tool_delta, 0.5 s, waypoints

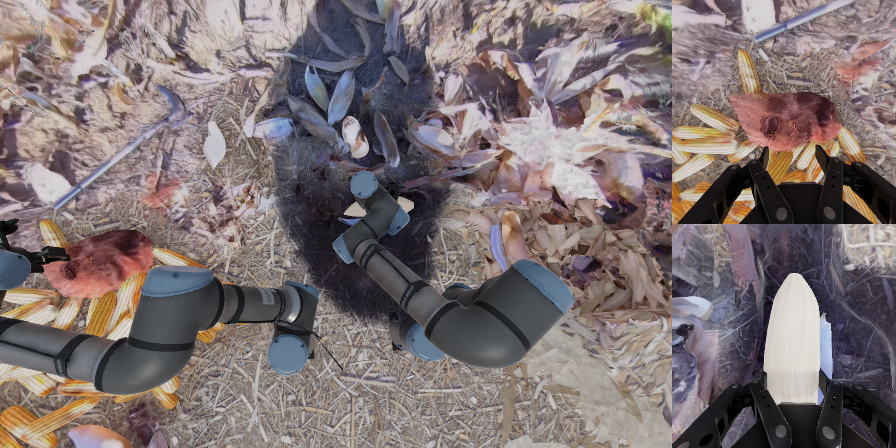R 182 1100 258, 23 97 2, 9 0 -100, 73. L -773 920 39, 0 100 0, 91 0 42, 74. Camera 1144, 4 98 17, 100 -4 0

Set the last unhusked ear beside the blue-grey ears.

R537482391500499496460 L500500500500500500501
